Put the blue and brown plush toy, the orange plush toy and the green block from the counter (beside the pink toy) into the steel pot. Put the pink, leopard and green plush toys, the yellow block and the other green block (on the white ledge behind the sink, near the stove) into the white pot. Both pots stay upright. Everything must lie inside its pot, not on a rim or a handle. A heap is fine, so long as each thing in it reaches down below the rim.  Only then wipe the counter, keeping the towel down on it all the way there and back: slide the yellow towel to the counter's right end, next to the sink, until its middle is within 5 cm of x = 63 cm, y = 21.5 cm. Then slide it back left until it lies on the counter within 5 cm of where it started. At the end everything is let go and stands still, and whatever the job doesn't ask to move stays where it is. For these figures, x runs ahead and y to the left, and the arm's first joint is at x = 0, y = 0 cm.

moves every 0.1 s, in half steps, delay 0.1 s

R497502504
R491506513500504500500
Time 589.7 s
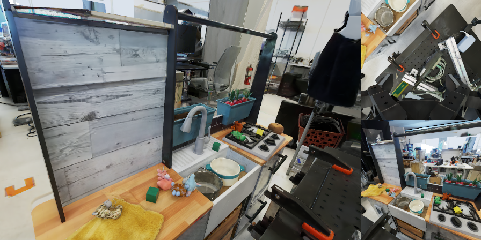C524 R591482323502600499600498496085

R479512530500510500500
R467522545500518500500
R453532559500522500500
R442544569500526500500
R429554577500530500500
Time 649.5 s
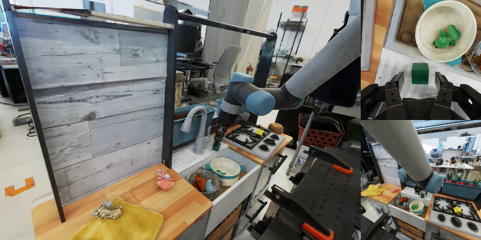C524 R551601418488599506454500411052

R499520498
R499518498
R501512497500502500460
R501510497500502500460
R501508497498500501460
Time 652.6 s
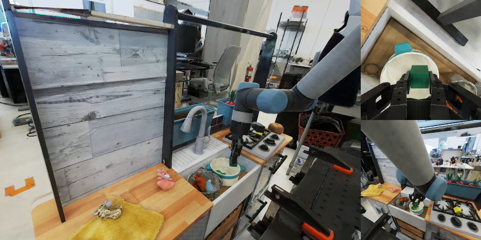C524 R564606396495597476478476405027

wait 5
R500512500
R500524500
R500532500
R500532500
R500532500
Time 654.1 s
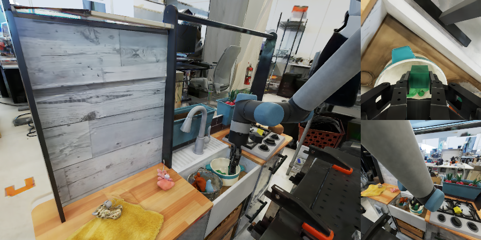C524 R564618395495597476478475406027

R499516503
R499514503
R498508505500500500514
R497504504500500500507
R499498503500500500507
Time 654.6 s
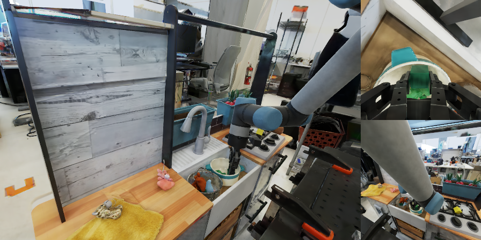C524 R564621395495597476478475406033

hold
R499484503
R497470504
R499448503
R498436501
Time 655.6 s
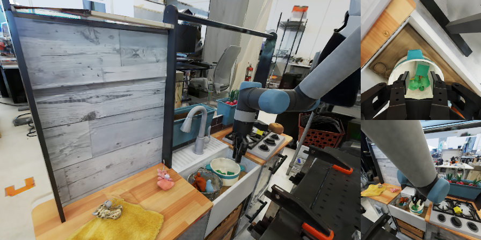C524 R570603401499598482500482402047

R512478516504488500505
R501494502
R499494503
R499494503
R499494503
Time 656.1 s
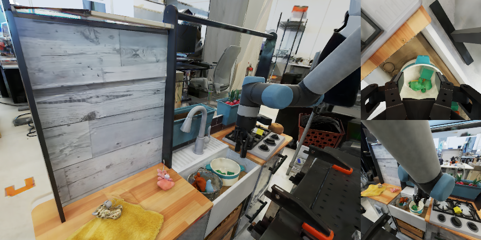C524 R572601403500599484505484401052

R499496503
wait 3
R502498504500498500500
R506496513503492501500
R515490526504486505500
R527486540508478507500
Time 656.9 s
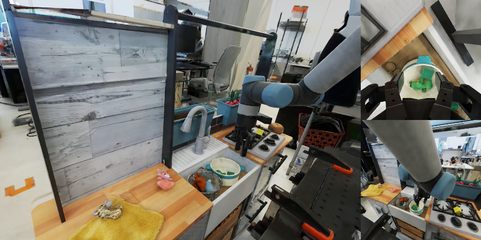C524 R573600405500599485509486401052

R537482553511470508500
R544478563512462507500
R551474571514458506500
R558470576517456507500
R566470579519452506500
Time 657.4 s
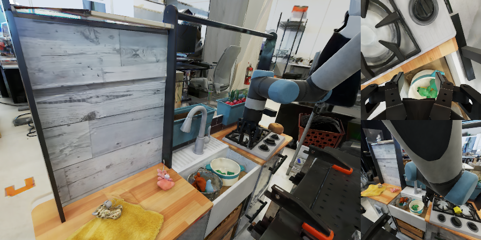C524 R583595418497600494537496407052

R571466581520450504500
R572464578521450501500
R575464575520452499500
R575464570519452497500
R572466565518456496500
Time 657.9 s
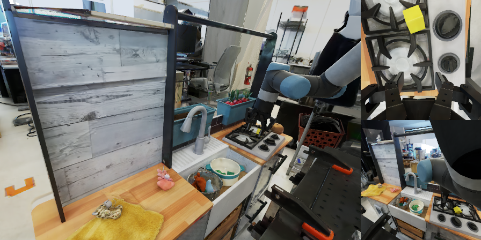C524 R599588435495600508569509429052

R567466559517460494500
R560472550515466495500
R552474541511470495500
R539482530509478496500
R525486519505486497500
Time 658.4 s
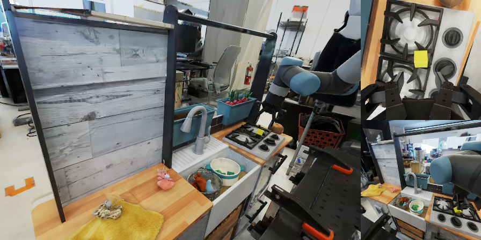C524 R611582445496599517586512450052

R512494510504494498500
R504498503
hold
hold
hold
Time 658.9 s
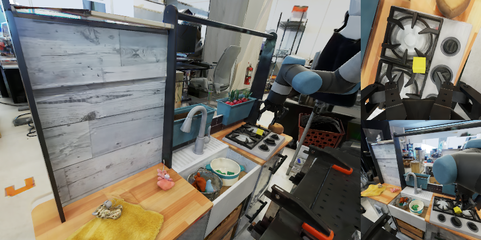C524 R613581446497598518587512453052

R501510506493502504500
R501520511487504506500
R501528515479504508500
R501530511478504509500
R502534508485502505500
R499538503493502504500
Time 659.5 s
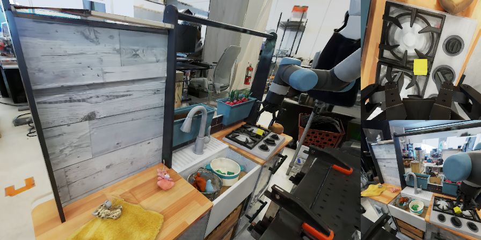C524 R613585449492599507586510449052

R497540499
R497538499
R497538499
R497538499
R497534499
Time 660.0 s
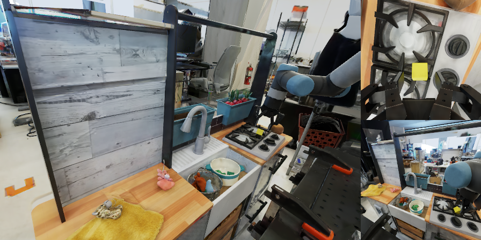C524 R613592450491599506585510449052

R497530499
R496522500
R496520497
R496514497500500500460
R498510496500500500460
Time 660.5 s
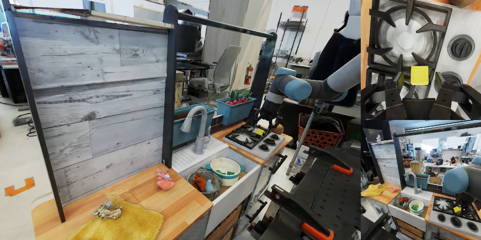C524 R612595450491599506585510449051

R498508496498500501460
R498506496497500499464
R498506496497500499473
R500504496500500500473
R500504496498500501473
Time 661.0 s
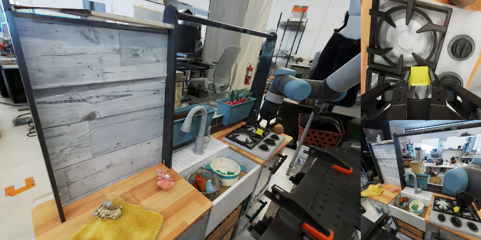C524 R612595450492600506585510449027

R498502496
R501492497
R500484496
R502472495
R502468495
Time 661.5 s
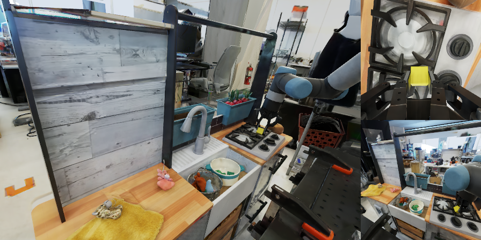C524 R612592450492600505585510449027

R488458484499516498490
R475450472496534497490
R461446461496546497490
R457446459495546498490
R451446455495544498490
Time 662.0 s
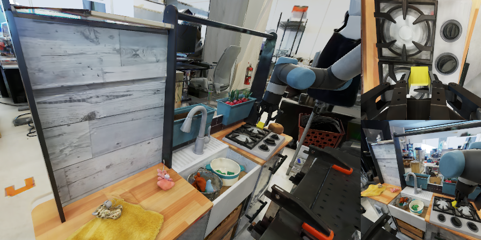C524 R607582444494600505571508430027

R449444451495546498490
R466466468496530497490
R485486483499512498490
hold
R498504496
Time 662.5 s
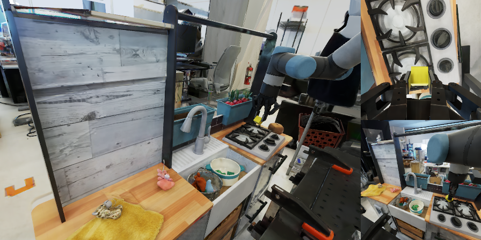C524 R601574438497600504556505417027

hold
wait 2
R491508495498502501490
R471522483498510501490
R443544466497518499490
R417564445497526499490
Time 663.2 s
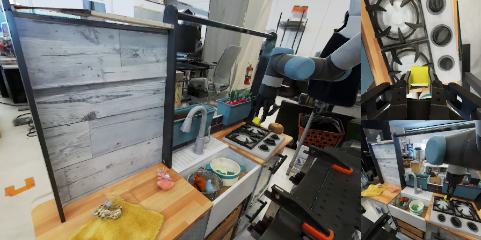C524 R596577436496600504552505415027

R398580428495532498490
R390586412495536498490
R389590401495538498490
R396586397496538497490
R408580398496536497490
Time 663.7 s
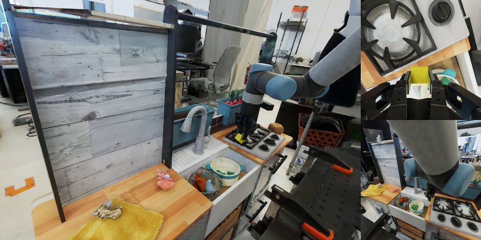C524 R572595417498600501527502404027

R424568408496532497490
R443554425496524497490
R465536452499516498490
R486518476499506498490
R497508490
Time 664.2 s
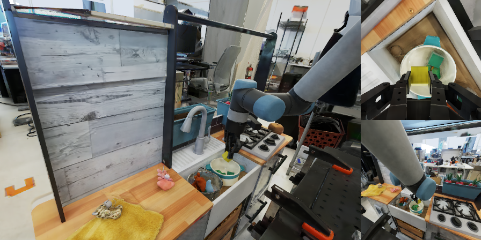C524 R560605403500600500510500401027

R501504497
hold
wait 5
R500510500
R502520499
R503526501
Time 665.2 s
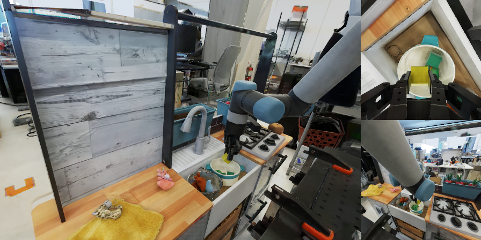C524 R561606402500600500510500401027

R502526504
R503526505
R503526505
R504526503
R502526504
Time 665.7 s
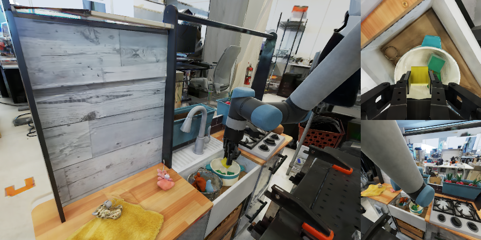C524 R561613403500600500510499401027

R502526504
R502526504
R501524502
R501522502
R502516504
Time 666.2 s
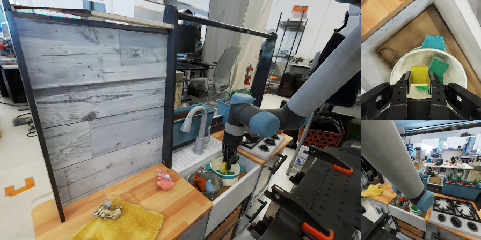C524 R561618403500600499510499401027

R502512504
R501506502500500500514
R501502502500500500507
R501498502500500500507
hold
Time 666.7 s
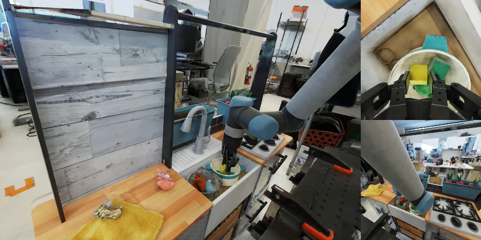C524 R561620403500600499510499401036

R501484502
R501472502
R501450502
R501438502
R495426480500500500530
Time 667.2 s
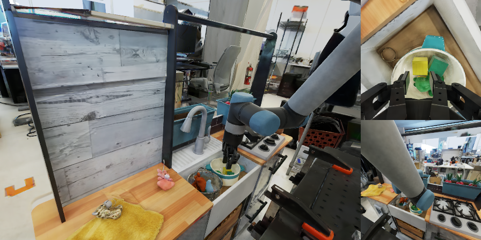C524 R561614403501600499511499401034

R488422457500500500530
R480420436500500500529
R478418433503500501517
R476420429503500501505
R477420427
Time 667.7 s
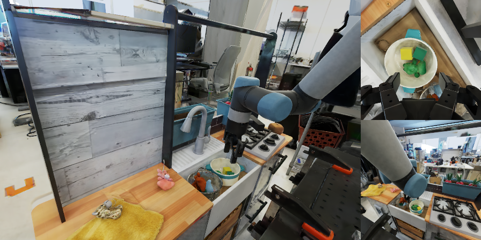C524 R557597390500600500511500401064

R473420422
R473420418
R470420412
R471420409
R482446440
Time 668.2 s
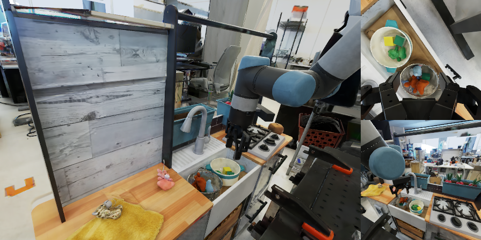C524 R551580372500600500511500401064

R491476473
hold
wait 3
R481500498
R428504493
R350510480
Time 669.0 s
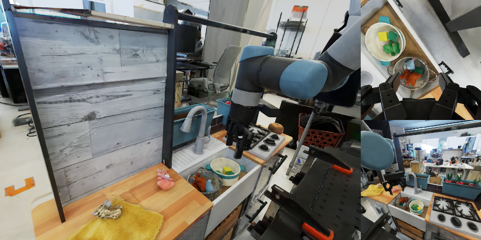C524 R547577368500600500510500401064

R278518453
R233524415
R215528375
R315520406
R329520388
